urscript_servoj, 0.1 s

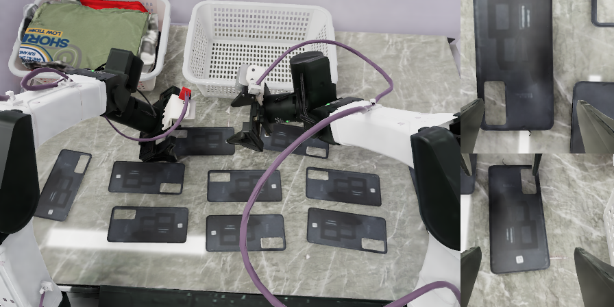R joints 24 117 70 10 -53 -38, 402 2 90, 13 93 -34, 99 -9 13, 86. L joints -13 116 78 -37 44 72, 382 131 39, 3 -71 -70, -100 0 -3, 85. Camera 9 12 702, 46 0 -89, 1 -100 0
servoj([0.4119, 2.0364, 1.2261, 0.1794, -0.9281, -0.6574]) # right
rq_move(0) # right
servoj([-0.2201, 2.0263, 1.3551, -0.6488, 0.7613, 1.2648]) # left
rq_move(3) # left

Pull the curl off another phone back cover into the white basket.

servoj([0.5046, 2.1126, 1.3118, 0.2298, -0.8653, -0.5653]) # right
servoj([-0.1256, 1.8394, 1.1804, -0.3861, 0.8462, 1.0299]) # left
rq_move(0) # left
